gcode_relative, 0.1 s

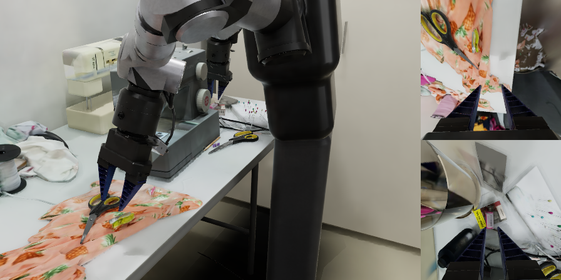R 318 -490 76, 11 -25 -96, -99 8 -13, 28. L 281 393 121, 21 22 -95, -93 34 -13, 49. Camera -129 1082 586, 26 -88 -39, -96 -28 0

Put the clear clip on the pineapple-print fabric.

T1 G91 G1 X-2.0 Y0.5 Z0.9 A0.1 B-0.2 C0.1 S27.3
T2 G91 G1 X0.0 Y0.0 Z0.0 A0.0 B0.0 C0.0 S50.3
